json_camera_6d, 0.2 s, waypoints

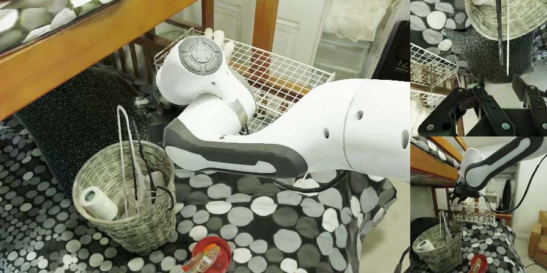R -117 -61 847, -32 19 93, -93 9 -35, 46. Camera 1000, 0 -71 -70
{"arm": {"position": [-0.117, -0.061, 0.847], "rotation": [0.149, 0.977, -0.149, -0.934, 0.090, -0.345], "gripper": 0.046}}

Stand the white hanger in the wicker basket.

{"arm": {"position": [-0.120, -0.063, 0.847], "rotation": [0.149, 0.977, -0.151, -0.934, 0.089, -0.347], "gripper": 0.045}}
